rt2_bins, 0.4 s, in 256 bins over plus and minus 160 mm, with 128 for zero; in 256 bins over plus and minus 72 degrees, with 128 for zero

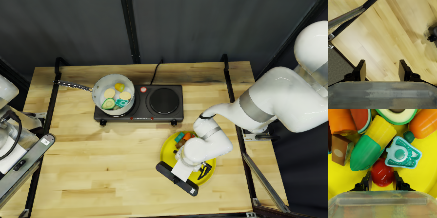R -182 -192 17, 0 -1 -100, -61 -79 1, 41. L -171 308 285, 0 0 -100, 80 -60 0, 59. Camera -299 -82 886, 40 -2 -91, -4 -100 1

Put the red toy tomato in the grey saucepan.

0 129 128 155 128 128 128 255 128 128 128 128 128 128 84
